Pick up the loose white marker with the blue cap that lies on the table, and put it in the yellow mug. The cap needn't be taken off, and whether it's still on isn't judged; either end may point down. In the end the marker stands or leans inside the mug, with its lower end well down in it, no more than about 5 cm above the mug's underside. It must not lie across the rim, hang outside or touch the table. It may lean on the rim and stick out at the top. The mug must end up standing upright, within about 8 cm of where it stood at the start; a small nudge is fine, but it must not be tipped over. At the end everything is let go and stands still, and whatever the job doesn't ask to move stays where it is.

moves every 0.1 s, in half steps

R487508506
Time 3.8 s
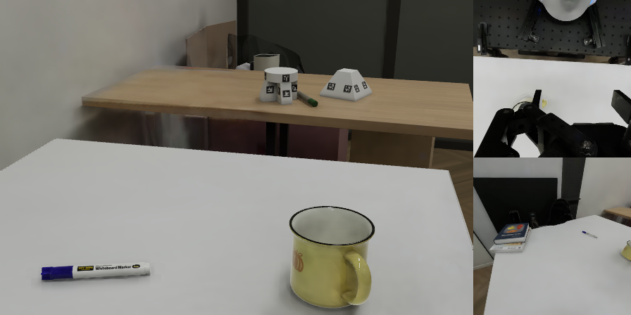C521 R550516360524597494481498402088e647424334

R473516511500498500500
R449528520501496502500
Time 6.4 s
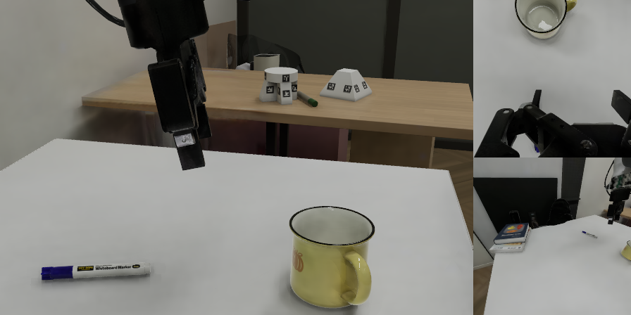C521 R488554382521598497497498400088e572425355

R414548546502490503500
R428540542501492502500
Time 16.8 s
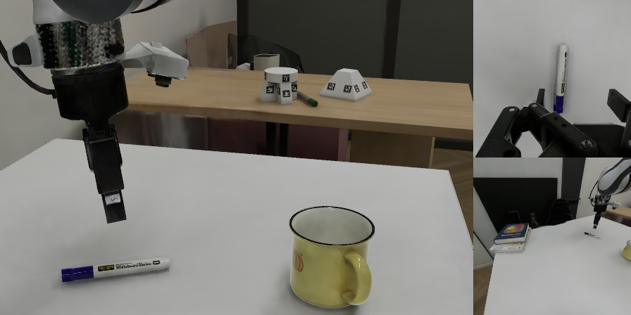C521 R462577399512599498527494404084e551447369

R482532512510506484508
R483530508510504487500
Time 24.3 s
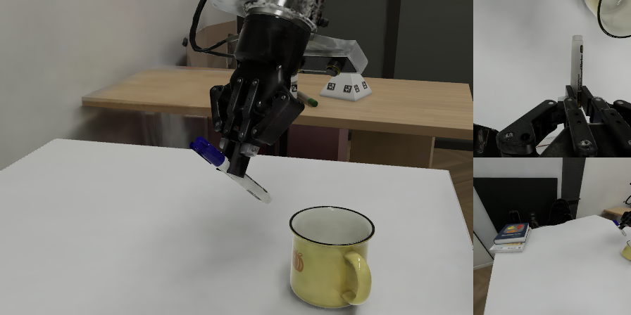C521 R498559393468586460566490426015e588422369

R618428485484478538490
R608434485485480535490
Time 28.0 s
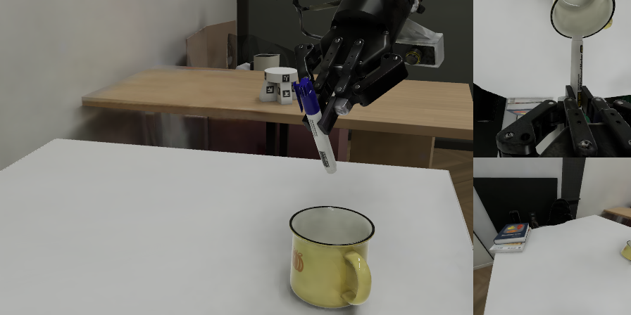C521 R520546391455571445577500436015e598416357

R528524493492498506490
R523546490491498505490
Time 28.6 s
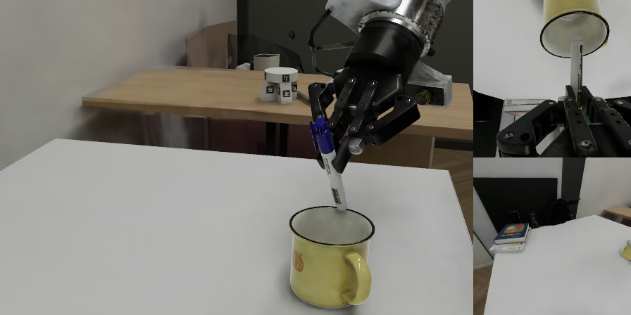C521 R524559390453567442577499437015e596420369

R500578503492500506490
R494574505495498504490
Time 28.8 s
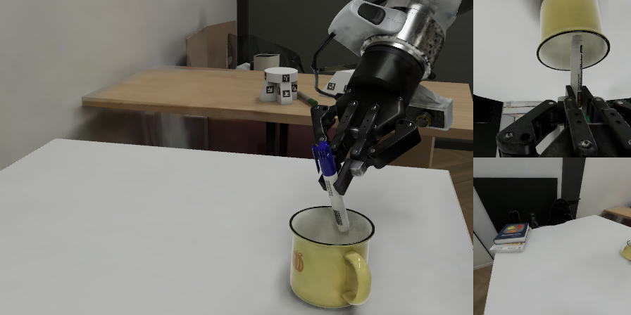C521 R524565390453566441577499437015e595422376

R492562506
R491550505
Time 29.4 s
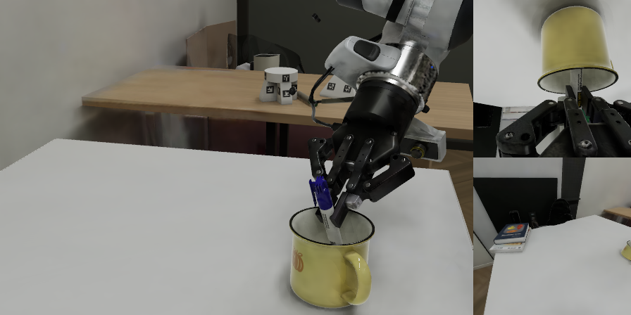C521 R524574391453565440577498437015e593428386

R496502501e511506514
R496498501
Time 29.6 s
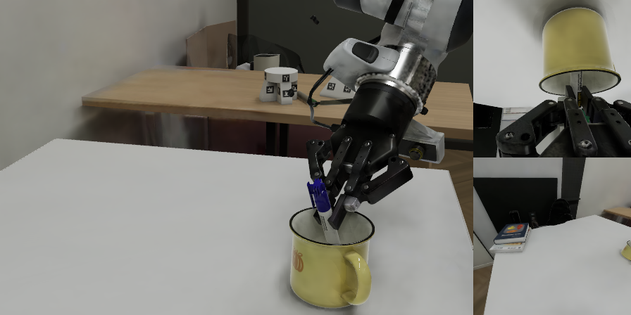C521 R523574391453565441577498437015e593428386

R500496500500500503514
R500496500500500503513
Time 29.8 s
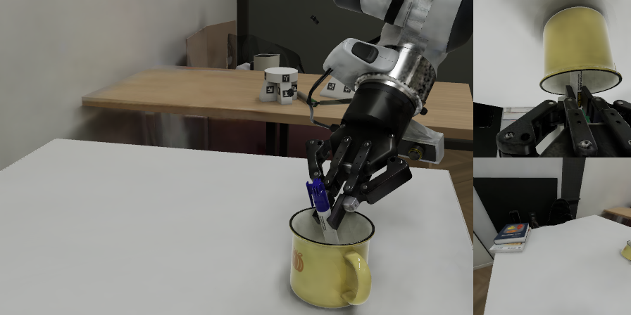C521 R523574391452565441577499436019e593428386

R500496500500498503513
R502498499498498501506
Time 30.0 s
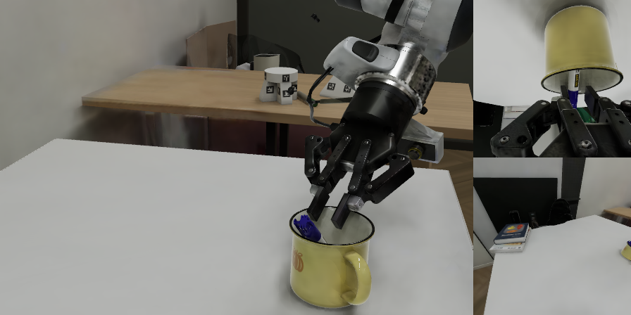C521 R523574391452564441577499436028e594428387

R503500498
R503502498
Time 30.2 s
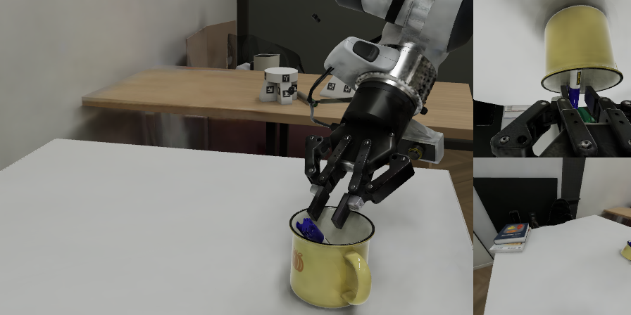C521 R523574391452564441577499436029e594428387

R503502498
hold
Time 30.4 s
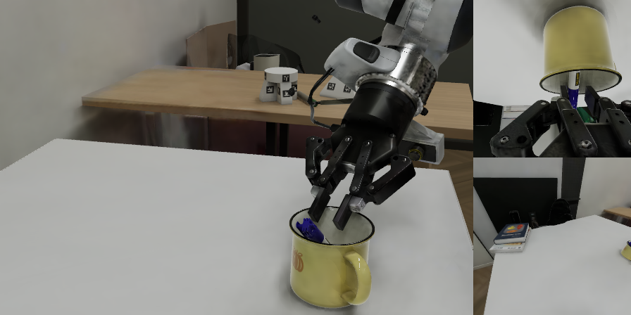C521 R523574391452564440577499437029e594429387

hold
hold
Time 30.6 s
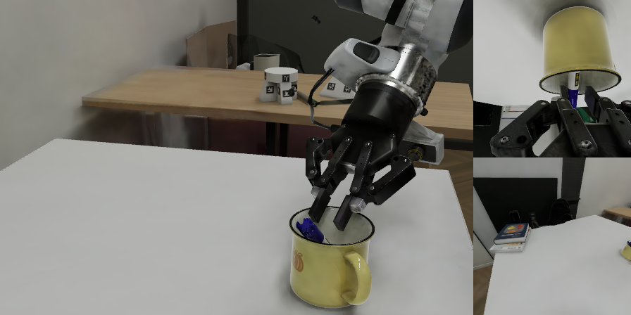C521 R523574391452564440578499437029e594429387

hold
R502488503
R504478505
R509450508
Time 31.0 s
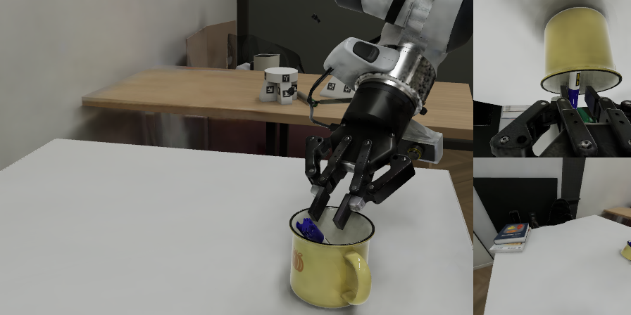C521 R523573391452564440578499437029e595428387

R513420513
R516396513502502499511
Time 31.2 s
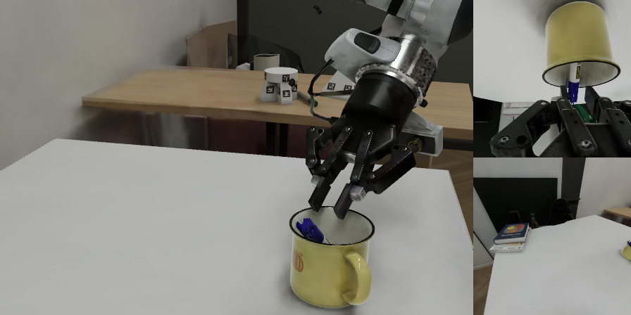C521 R524569393452563439578500437030e596427385

R517382512503502498511
R518398503502502496540
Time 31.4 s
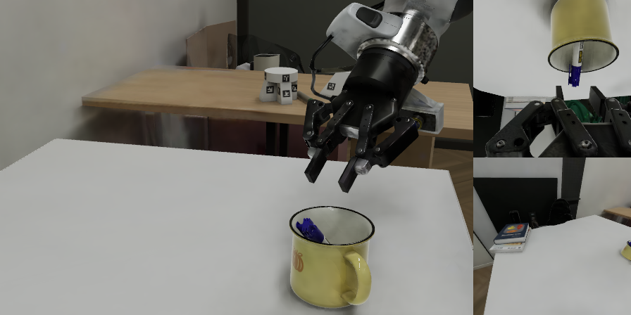C521 R523562395451563440578501437041e597424379

R518420494503500495540
R519452485501500494540
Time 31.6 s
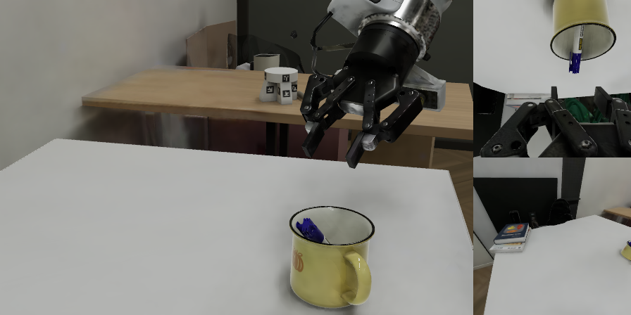C521 R524556396451563440578501437057e598421374

R518474484501502494536
R515488483499502496527
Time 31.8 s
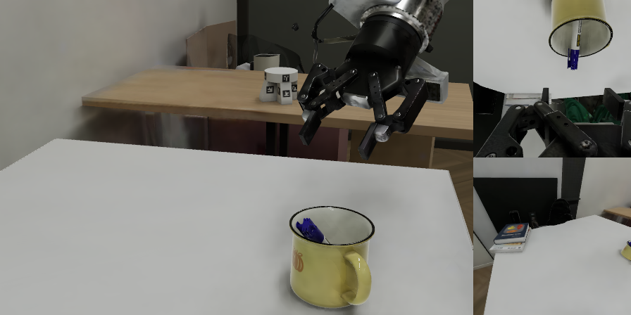C521 R524555395452564440578501438076e598420372

R513492484498502497517
R510492487498502497507
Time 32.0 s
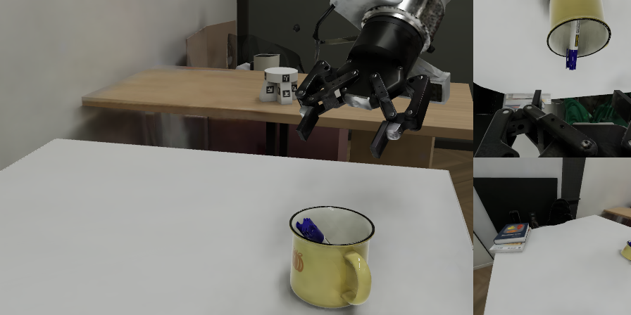C521 R525555395452564440578500438088e598420372

R510490490
R508490491
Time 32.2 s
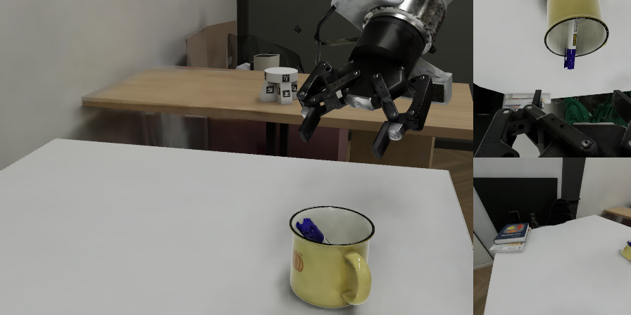C521 R525555394452564440578499437088e598420371

R506490495
R503494498
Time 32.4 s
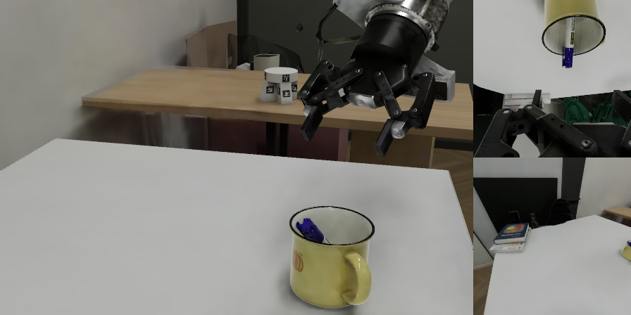C521 R526554394452564440578499437088e598419370

R502496499
hold
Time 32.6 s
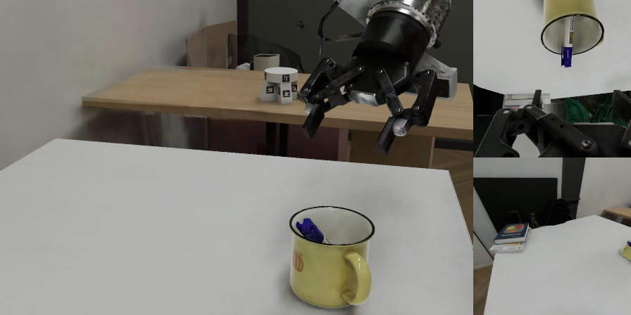C521 R526554394452564440578499437088e598419369

hold
R496502501
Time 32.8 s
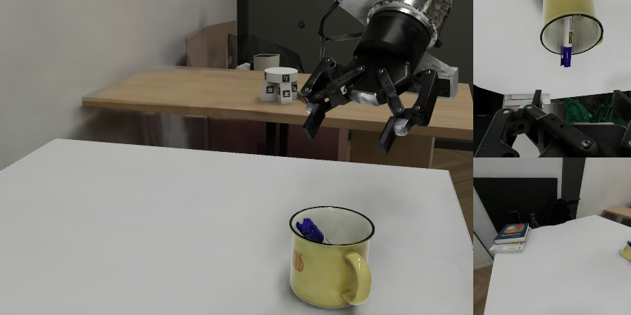C521 R526554393453564440578499437088e598419369

R496502501
R496502501
R496502501
R496502501
R496502501
R496502501
R496502501
R496502501
R497502502
R497500502
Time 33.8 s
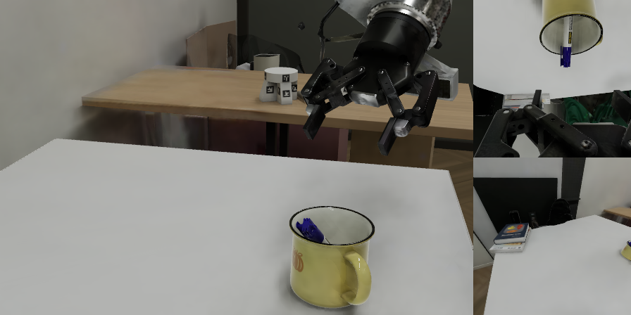C521 R526554393453564440578498437088e598419369

R495500504
R495500504
R495500504
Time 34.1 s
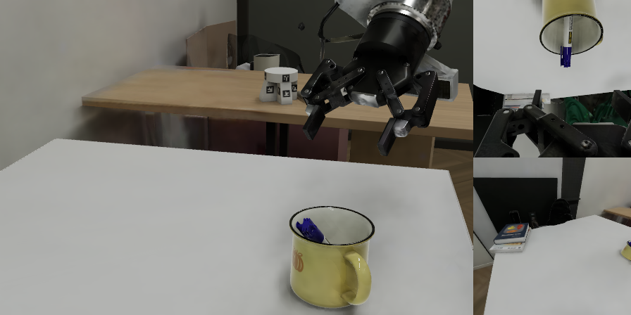C521 R526554393452564440578498437088e598419369

R497500502
R497500502
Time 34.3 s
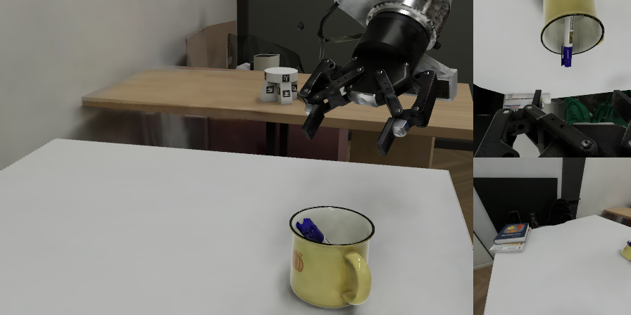C521 R526554393452564440577499437088e598419369

hold
hold
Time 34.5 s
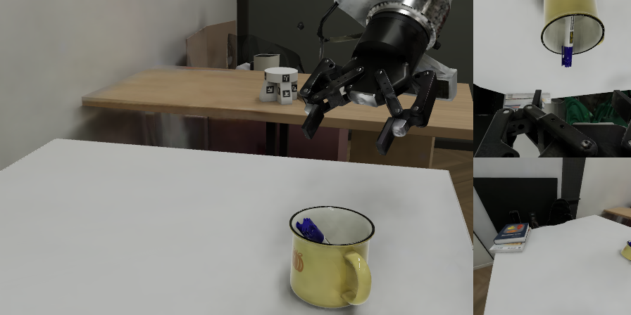C521 R526554394452564440577499437088e598419369

done
